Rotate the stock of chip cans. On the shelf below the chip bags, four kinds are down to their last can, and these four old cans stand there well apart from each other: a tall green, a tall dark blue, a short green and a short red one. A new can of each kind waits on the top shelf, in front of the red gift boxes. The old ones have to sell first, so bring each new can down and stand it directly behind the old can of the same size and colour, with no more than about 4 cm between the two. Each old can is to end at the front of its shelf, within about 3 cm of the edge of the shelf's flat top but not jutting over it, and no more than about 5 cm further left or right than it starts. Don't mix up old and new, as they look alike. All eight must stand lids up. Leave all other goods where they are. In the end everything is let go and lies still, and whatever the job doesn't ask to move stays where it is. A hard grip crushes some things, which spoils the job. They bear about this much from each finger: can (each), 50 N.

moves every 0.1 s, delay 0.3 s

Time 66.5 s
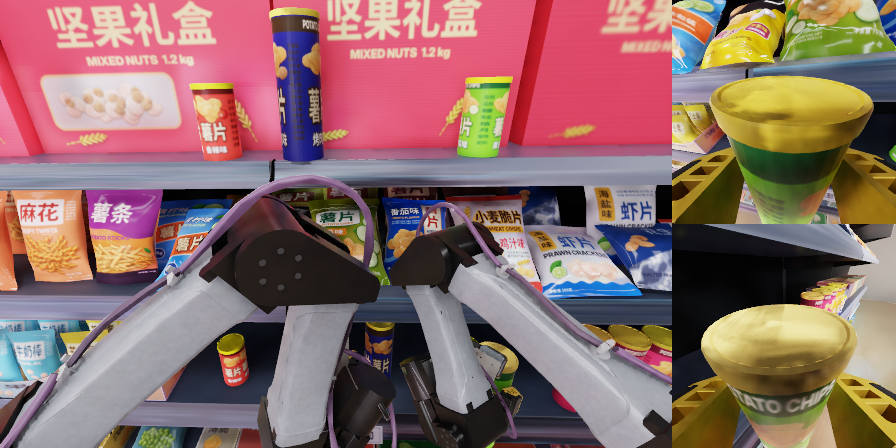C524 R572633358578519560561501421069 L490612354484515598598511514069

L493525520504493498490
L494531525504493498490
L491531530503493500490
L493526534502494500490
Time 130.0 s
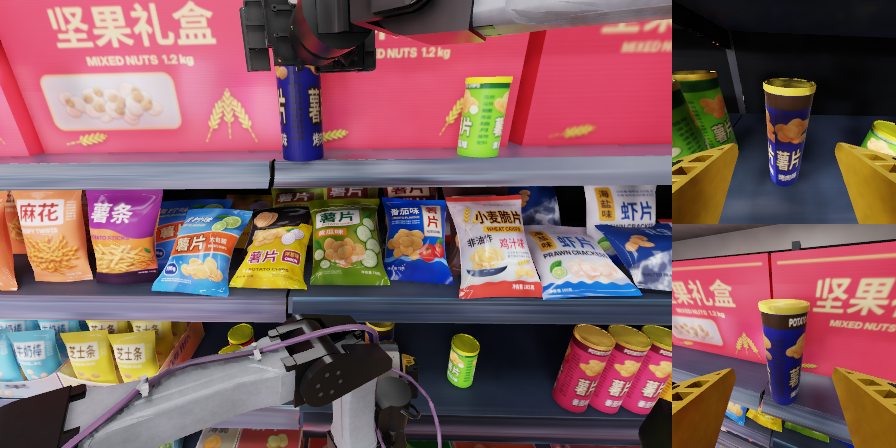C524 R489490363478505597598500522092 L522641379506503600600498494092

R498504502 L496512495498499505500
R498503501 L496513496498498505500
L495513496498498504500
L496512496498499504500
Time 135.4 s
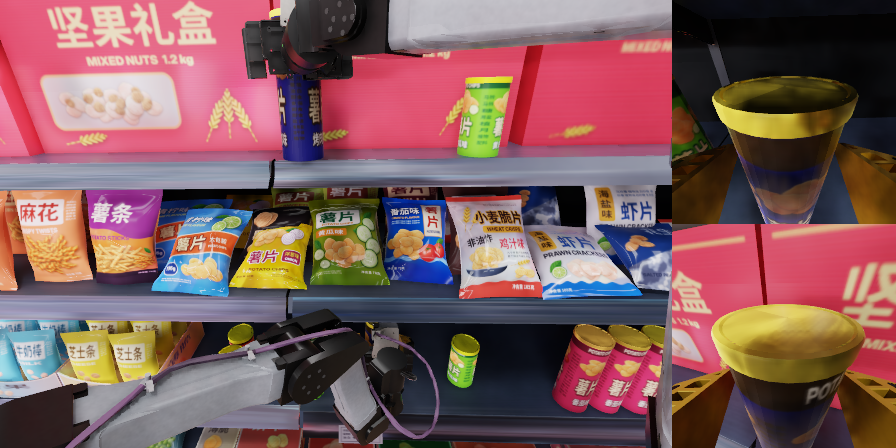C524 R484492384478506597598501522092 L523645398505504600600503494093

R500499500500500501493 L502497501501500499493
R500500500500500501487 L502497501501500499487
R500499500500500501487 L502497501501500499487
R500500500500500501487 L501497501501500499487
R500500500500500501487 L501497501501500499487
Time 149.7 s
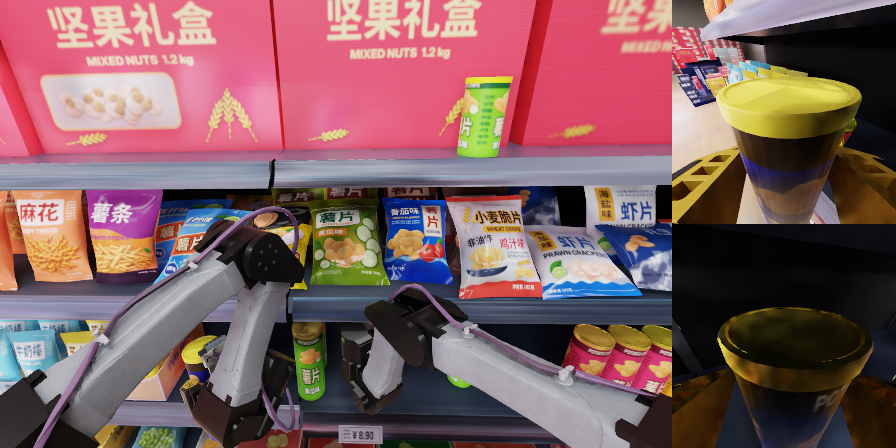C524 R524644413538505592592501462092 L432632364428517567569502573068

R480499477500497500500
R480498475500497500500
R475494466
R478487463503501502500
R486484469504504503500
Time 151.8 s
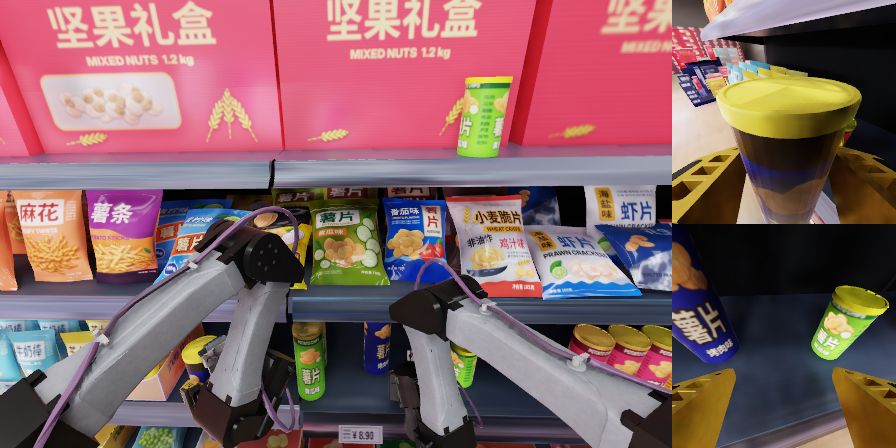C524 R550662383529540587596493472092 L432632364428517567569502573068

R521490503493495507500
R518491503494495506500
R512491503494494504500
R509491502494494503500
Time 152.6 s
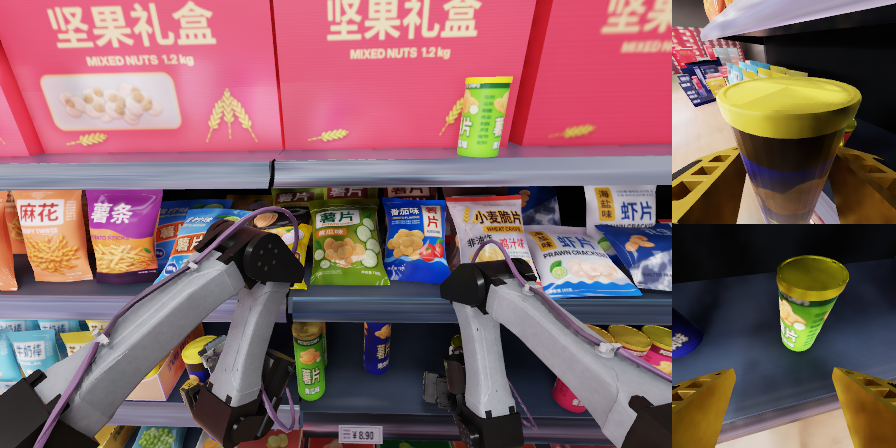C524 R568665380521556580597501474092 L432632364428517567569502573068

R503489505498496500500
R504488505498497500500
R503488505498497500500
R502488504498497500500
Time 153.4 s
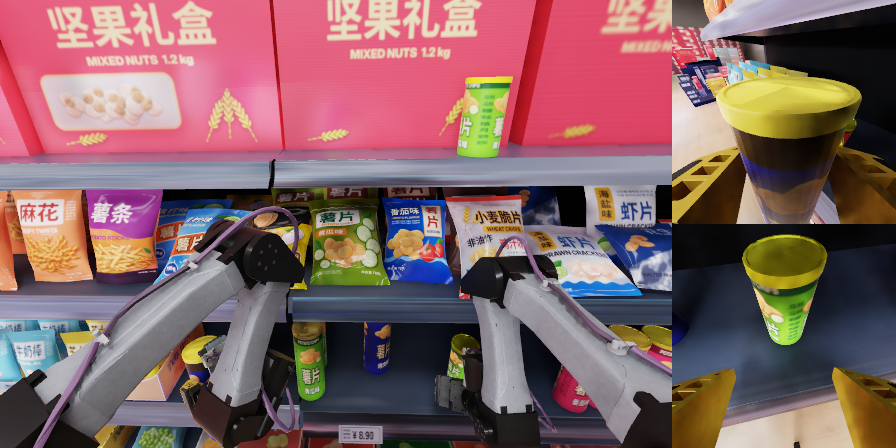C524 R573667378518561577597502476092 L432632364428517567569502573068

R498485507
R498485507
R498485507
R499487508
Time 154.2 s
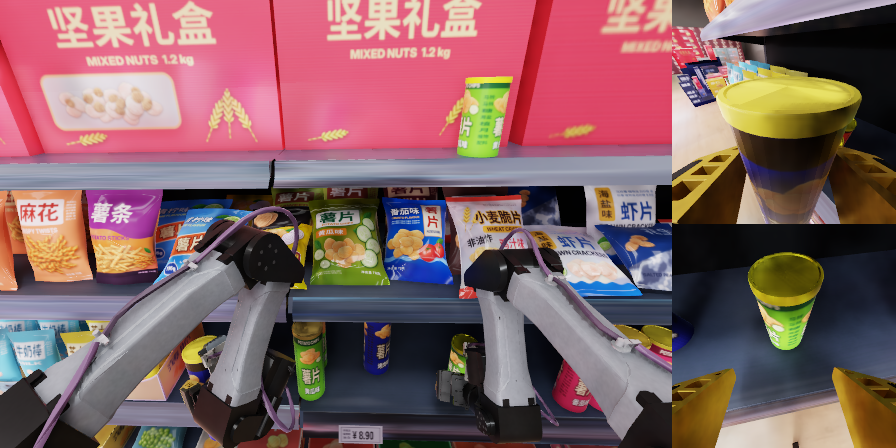C524 R573663379517561578597502478092 L432632364428517567569502573068

hold
hold
hold
R503499513502500500500
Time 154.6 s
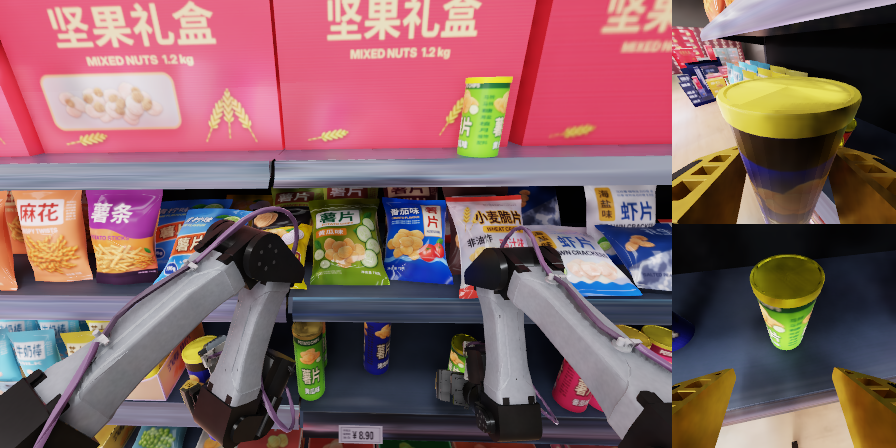C524 R573663379517562577598501478092 L432632364428517567569502573068

R506499524504501499500
R508499533505501499500
R508498539506500499500
R506501527504500499500
R505505519502500499500
R504507515501500499500
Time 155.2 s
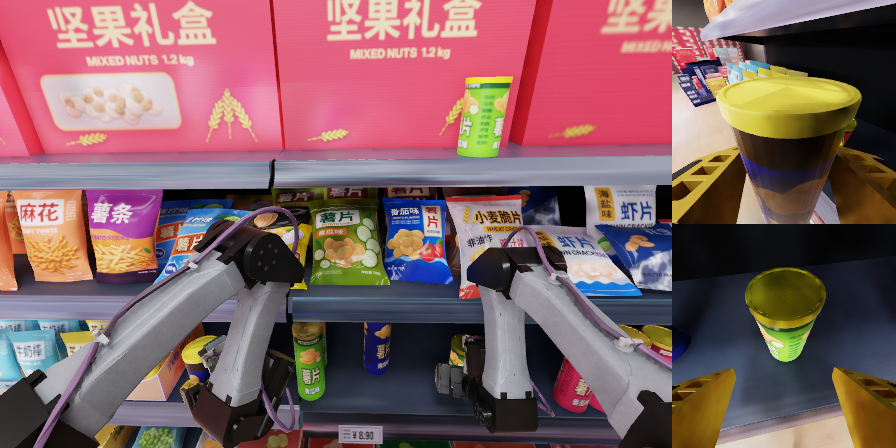C524 R575663385518559579597501477092 L432632364428517567569502573068

R504507515501499499500
R504508511501500499500
R503511506
R502512504500500499500
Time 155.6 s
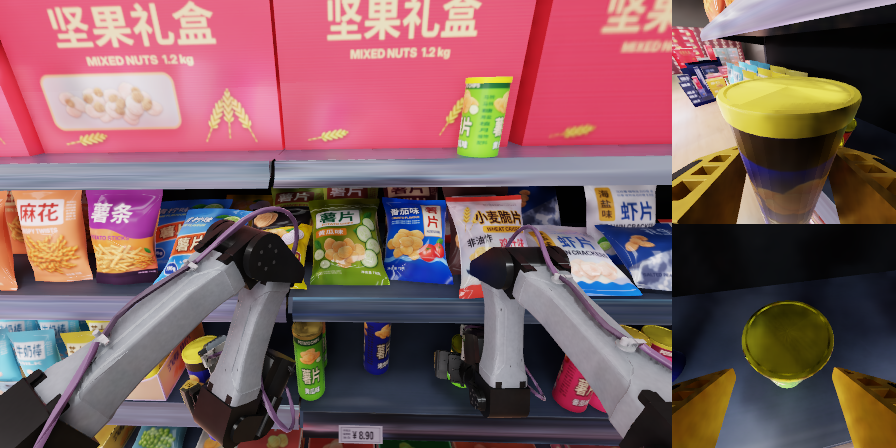C524 R576661394518555582597502477092 L432632364428517567569502573068

R502513504
R503514503
R503516502499500500500
R502517498
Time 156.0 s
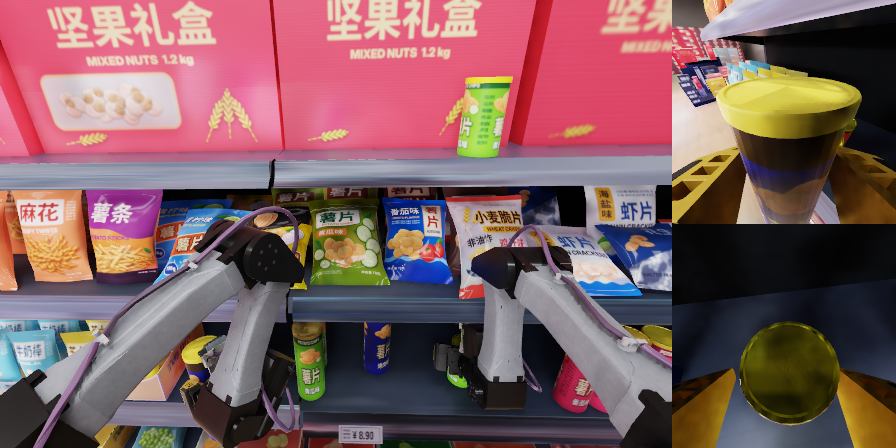C524 R577660398518552583597501477092 L432632364428517567569502573068

R501518494
R500519491
R500520490497500500500
R500519491
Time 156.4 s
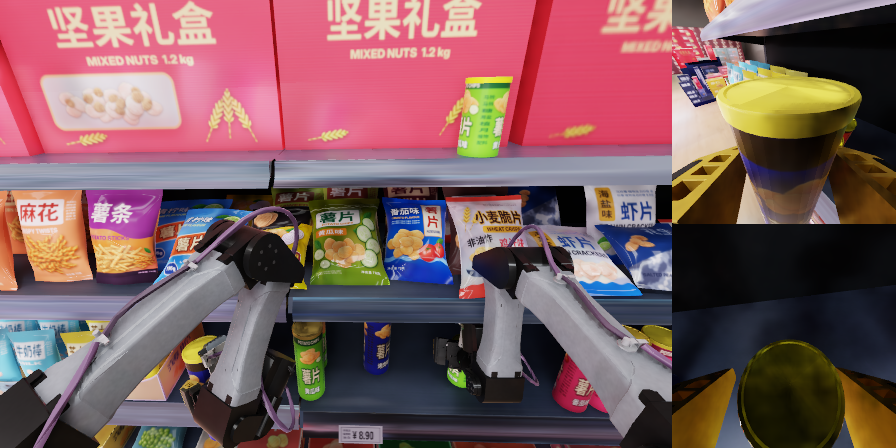C524 R578659402519550584597502477092 L432632364428517567569502573068

R500519491
R501516492
R501508496
hold
R500497503
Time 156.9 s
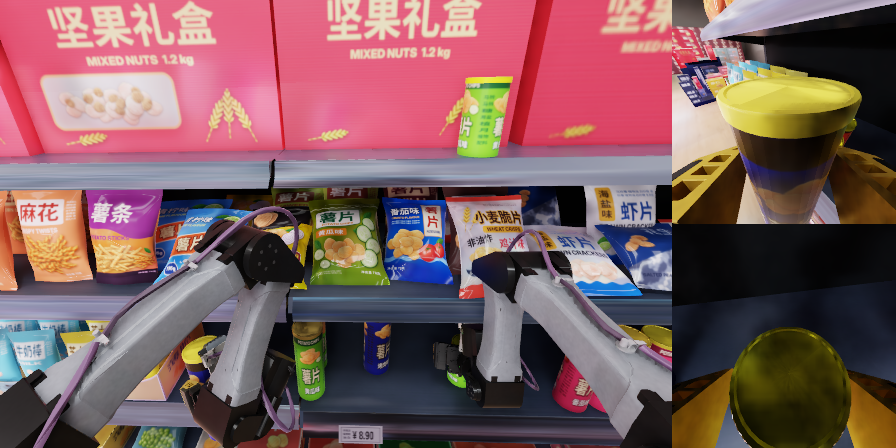C524 R578662400519552583597501477092 L432632364428517567569502573068

R500498502
hold
hold
hold
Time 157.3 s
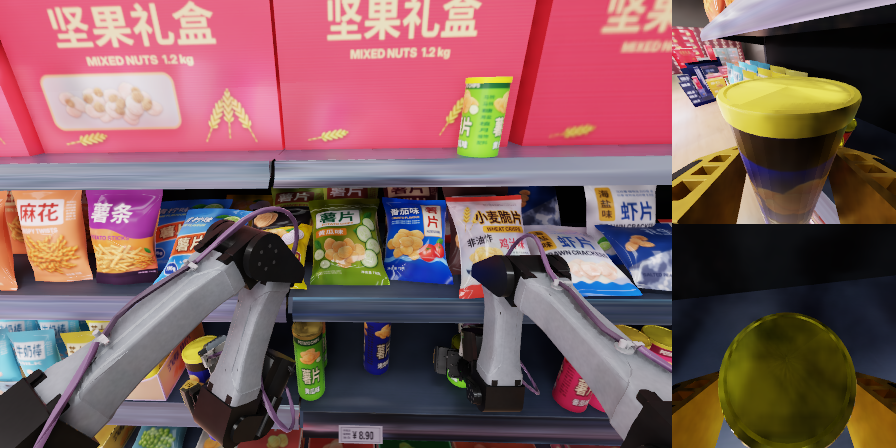C524 R578664399519553583597501477092 L432632364428517567569502573068

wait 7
R500499501500500500493
R500498501500500500493
R500499501500500500487
R500499501500500500487
R500499501500500500487
R500499501500500500487
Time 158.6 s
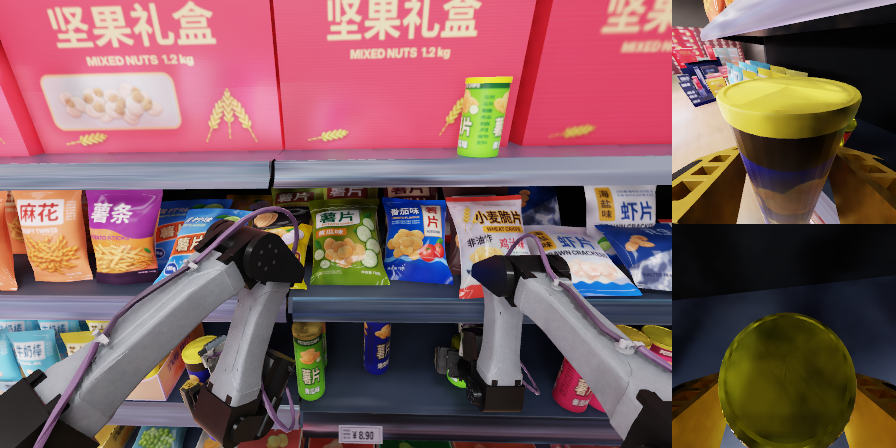C524 R578664399519553583597501477084 L432632364428517567569502573068

R500499501500500500487
R500499501500500500487
R500499500500500500487
R500499500500500500493
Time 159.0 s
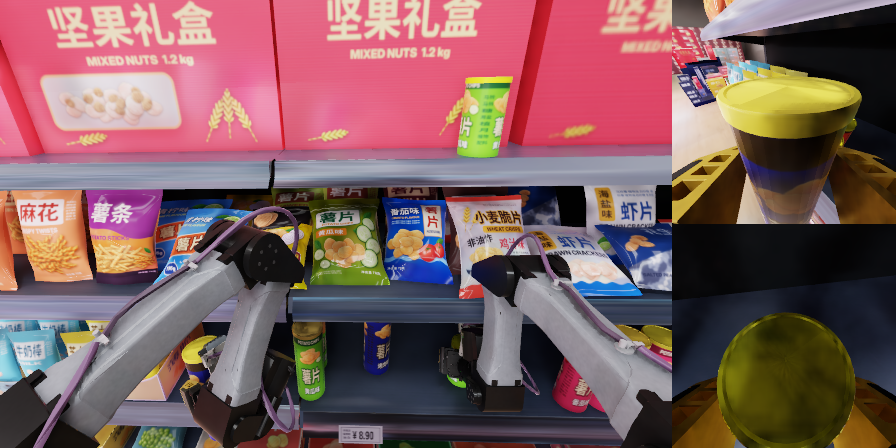C524 R578664399519553583597501477064 L432632364428517567569502573068

R500499500500500500493
R500499500500500500493
hold
hold
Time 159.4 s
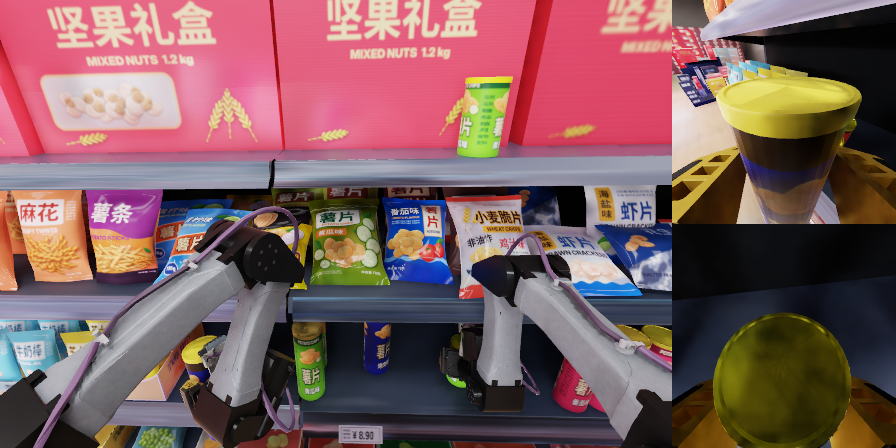C524 R578664399519553583597501477062 L432632364428517567569502573068

hold
R500491500
R500484500
R498481498501500500490
R496477499
R489477497505500499490
R484477493508500499490
R473475489510499499490
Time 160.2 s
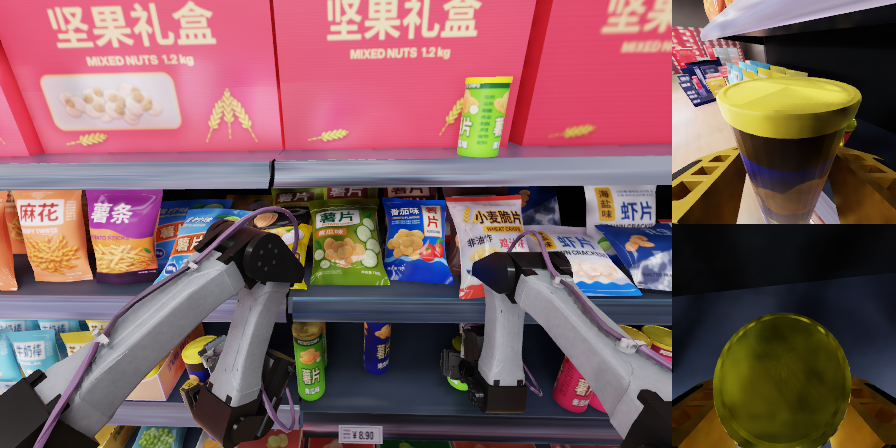C524 R578664397519555582597501477062 L432632364428517567569502573068

R467472486511500499490
R466471483511502499490
R476472490511504500490
R476473496510505501490
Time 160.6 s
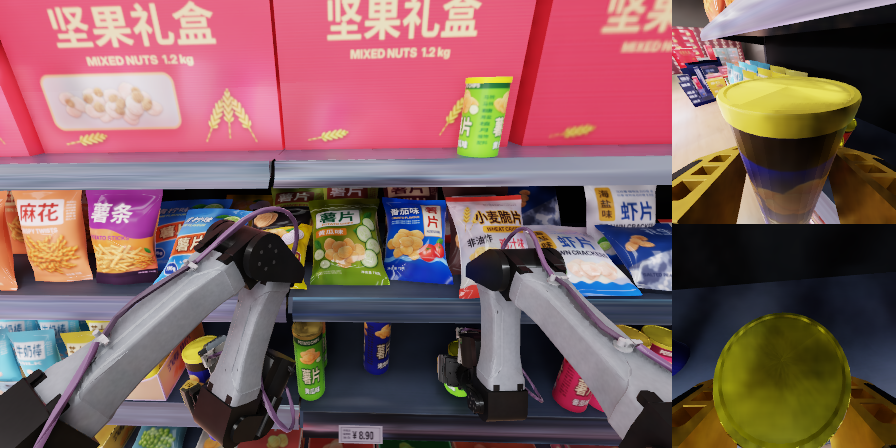C524 R572662391516556582598499481062 L432632364428517567569502573068

R473474501509505502490
R465476499507504502490
R469476502507504503490
R470478505506505503490
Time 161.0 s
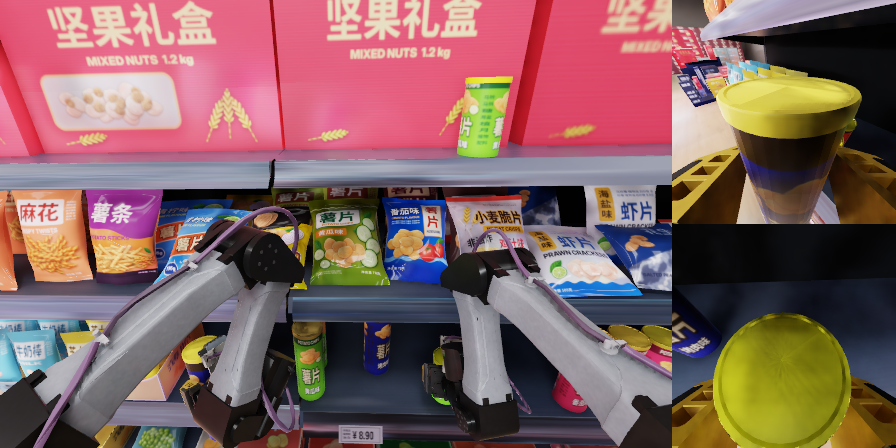C524 R562660384514554583599498485062 L432632364428517567569502573068

R470483506504506502490
R466487506503506502490
R469489507502505502490
R468491512502505502490
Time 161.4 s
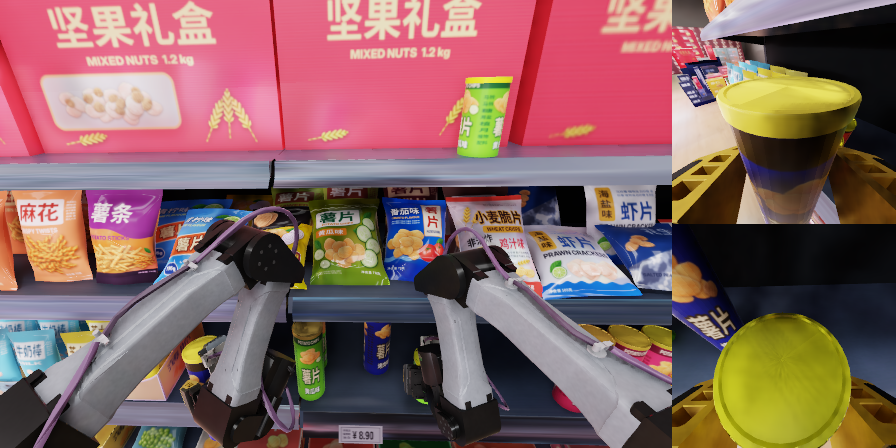C524 R550658383510552585599499488062 L432632364428517567569502573068

R469493516502506501490
R466495518502506501490
R469495514501505501490
R475497511500505501490
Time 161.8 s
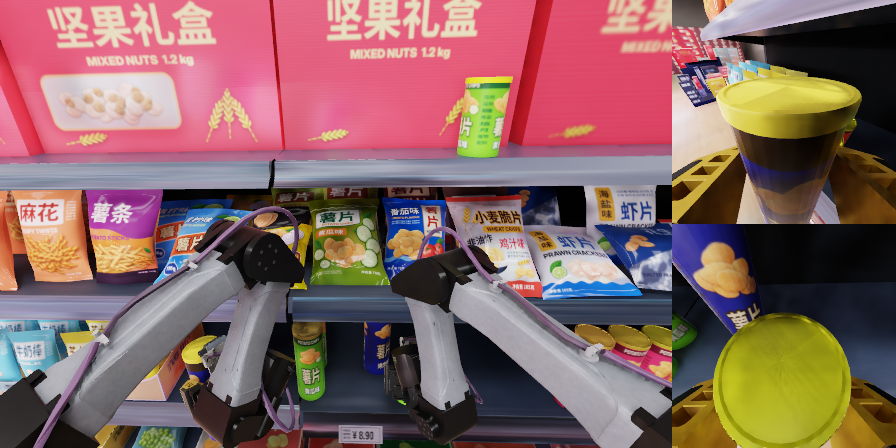C524 R538658384509553585600500490062 L432632364428517567569502573068

R483498509499506500490
R485496510500506500490
R490495508501506500490
R494499505501505500490
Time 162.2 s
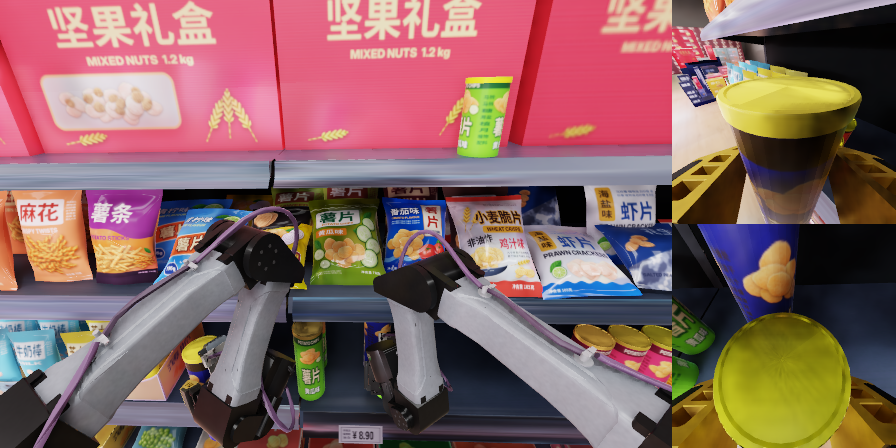C524 R527659388507553585600501491062 L432632364428517567569502573068

R498501504501505500490
R499503504502505500490
R500507501501505499490
R503511498501505499490
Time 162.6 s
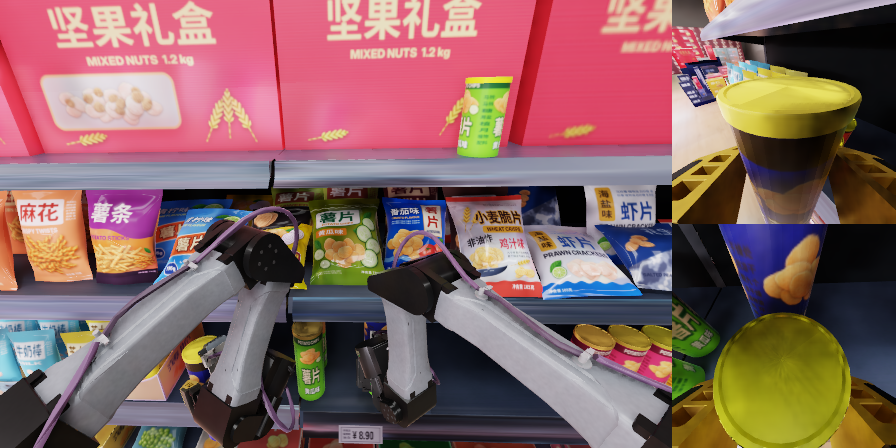C524 R523660390507554584600501491062 L432632364428517567569502573068

R505516494500505498490
R507518491499505498490
R507517491499505498490
R506512493499505498490
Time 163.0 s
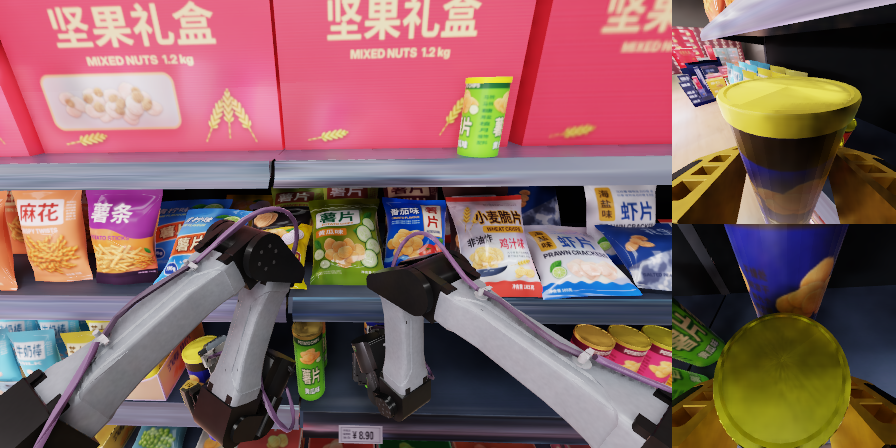C524 R522659393507552585600503491062 L432632364428517567569502573068

R505509494500505499490
R505508494500504499490
R505508494500504499490
R505508494500504498490
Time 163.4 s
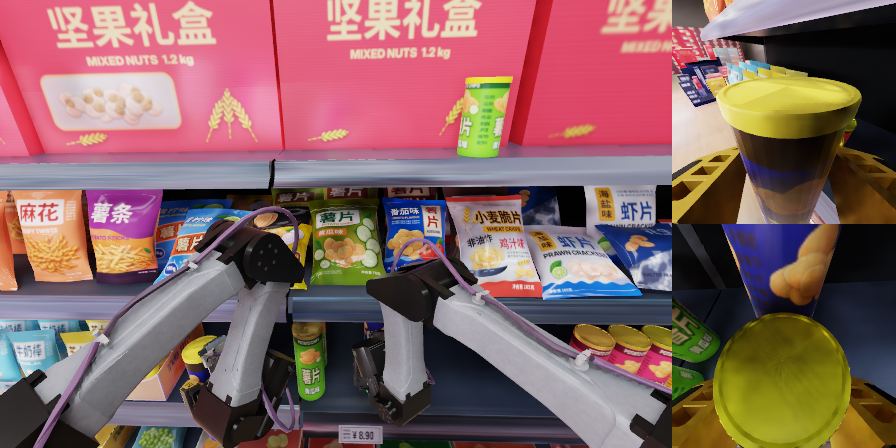C524 R522661392507553585600502490062 L432632364428517567569502573068

R505508494500504498490
R504507494500504499490
R504504496500503499490
R503502499
hold
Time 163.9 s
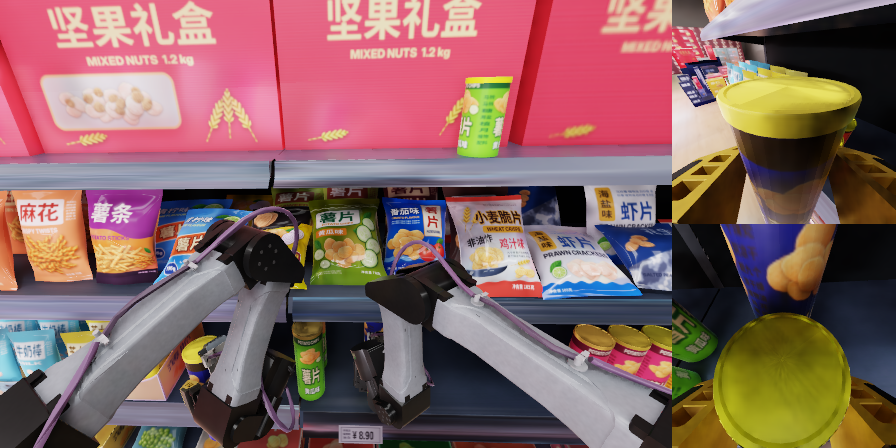C524 R523663391509552585599501489062 L432632364428517567569502573068

hold
hold
hold
hold
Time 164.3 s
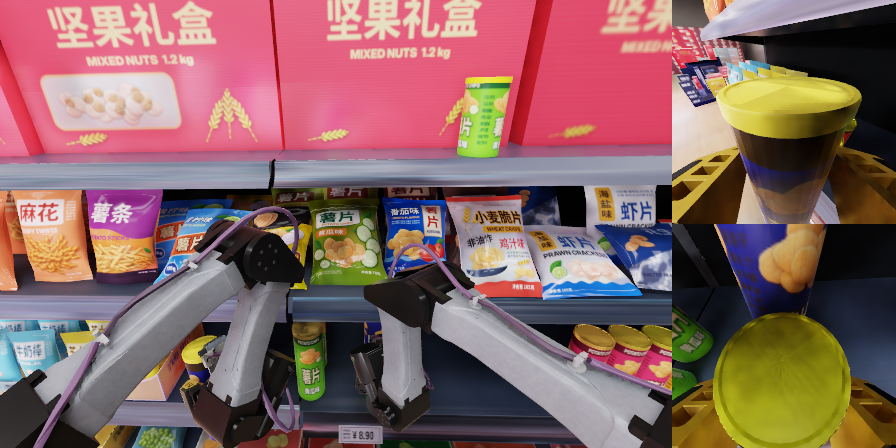C524 R523663391511552585599501486062 L432632364428517567569502573068

R500502499500500500532
R500504499500500500532
R500504500500500500521
R500503499
R500502499
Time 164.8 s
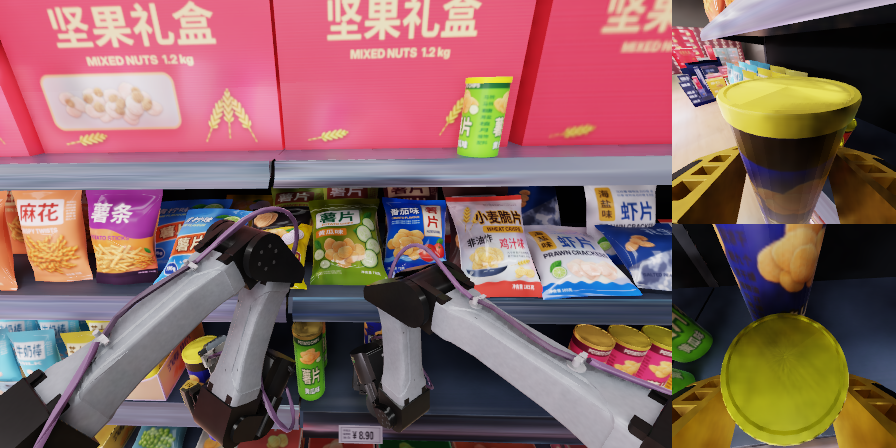C524 R523663391512552585599501486082 L432632364428517567569502573068

hold
R498499488
R497497477
R496499462
R495498456
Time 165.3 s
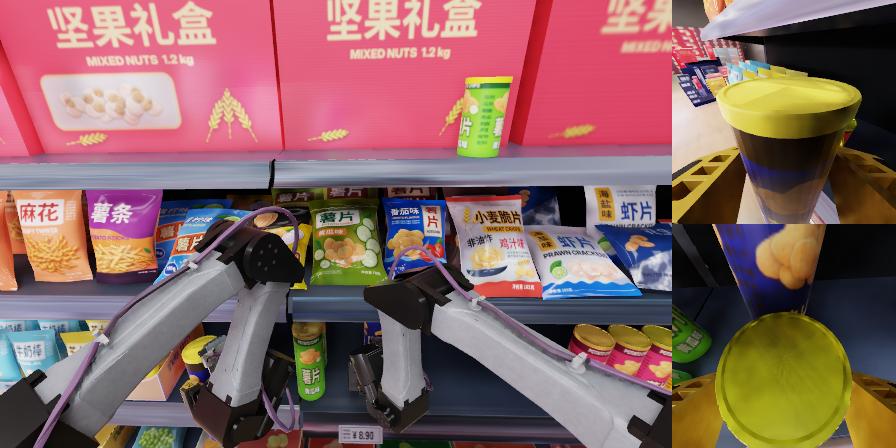C524 R523664391512552585599501486092 L432632364428517567569502573068

R494493466503500503500
R494473466503501503500
R496456463503502502500
R494434464503503501500
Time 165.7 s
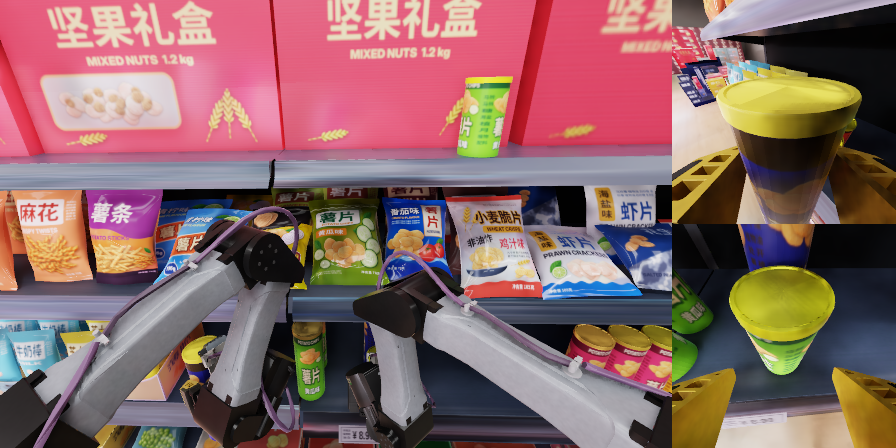C524 R522667378512555583599497488092 L432632364428517567569502573068

R486416475505502503500
R485409486506503504500
R493412486504503502500
R505419486
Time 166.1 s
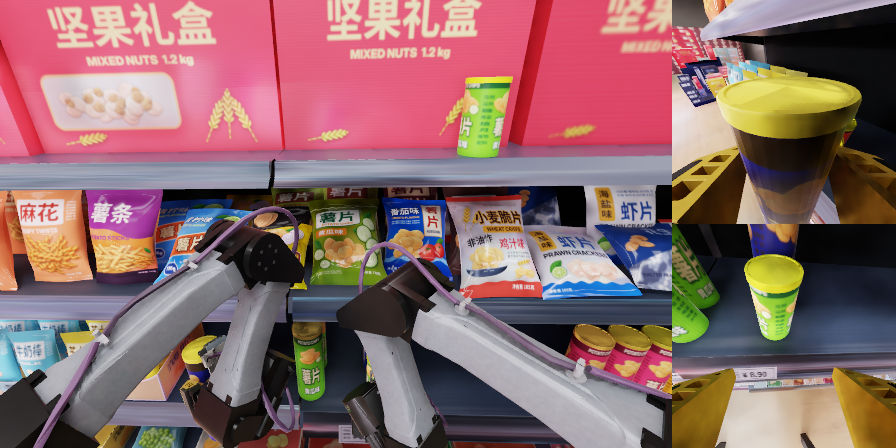C524 R523658362513557581599493490092 L432632364428517567569502573068

R512423485499502497500
R516425490498501496500
R516425493498500496500
R519427496498500495500
